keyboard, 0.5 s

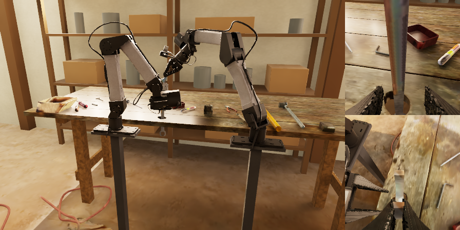R -34 204 1270, -69 72 -3, -4 1 100, 9. L -49 344 1223, 6 29 95, 100 0 -6, 44. Camera 435, 0 32 95, 100 0 0

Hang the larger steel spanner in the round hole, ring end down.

R> x9 L> d2 r13 s37 k6 e10 j1
